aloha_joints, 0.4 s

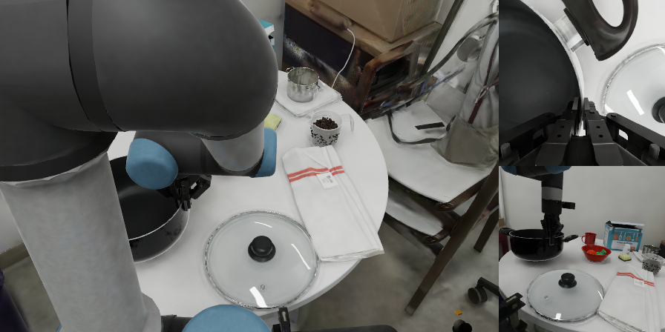R joints -198 -82 137 -144 -90 1, 402 12 126, -1 0 -100, -33 -95 0, 4. Camera -199 30 851, 67 -18 -72, -26 -97 0
[-3.451, -1.437, 2.393, -2.513, -1.572, 0.022, 0.05]

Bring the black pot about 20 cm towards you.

[-3.541, -1.499, 2.572, -2.642, -1.574, -0.397, 0.00]
